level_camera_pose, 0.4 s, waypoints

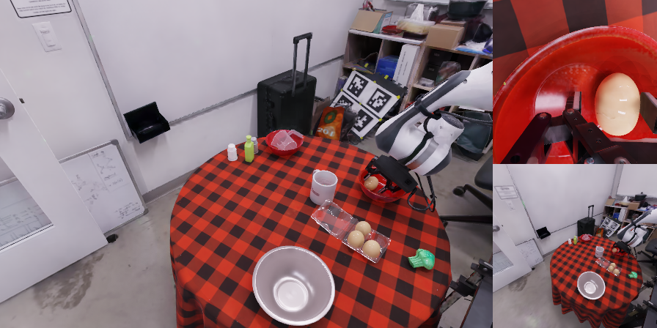R 436 689 708, -26 93 27, -64 -38 67, 60. Camera 719, -3 63 78, 100 4 0
R609672427474593527436462567060

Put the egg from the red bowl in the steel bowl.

R609672428474593528438462569008
